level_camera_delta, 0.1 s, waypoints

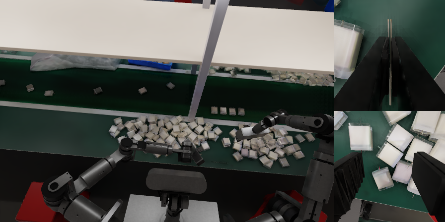R 453 1046 513, -2 98 20, 99 -1 16, 51. L 199 1163 453, 30 94 18, 49 0 -87, 3. Camera 1179, 1 83 56, 100 -2 0

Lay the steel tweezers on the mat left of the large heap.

R500500500500501500499 L498485499500500500497
